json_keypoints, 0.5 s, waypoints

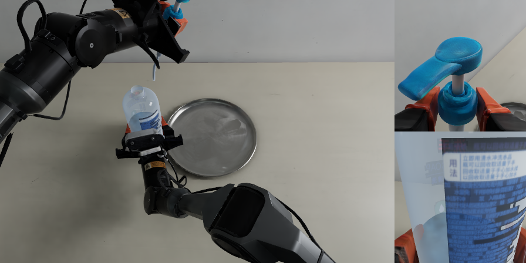R 436 131 73, 96 26 -11, 27 -96 1, 80. L 461 41 386, 77 -48 -42, -62 -72 -32, 37. Camera -1 -12 727, 54 1 -84, 2 -100 0
{"right": {"points": [321.3, 99.2, 85.9, 423.0, 179.2, 72.3, 449.7, 82.5, 73.3]}, "left": {"points": [368.4, 98.6, 436.1, 443.7, 20.8, 377.1, 478.6, 61.4, 395.2]}}

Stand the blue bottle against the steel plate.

{"right": {"points": [321.5, 99.3, 86.0, 428.6, 159.6, 72.6, 444.4, 102.3, 73.2]}, "left": {"points": [384.5, 48.1, 408.1, 457.4, -18.7, 339.3, 472.2, -8.7, 348.1]}}
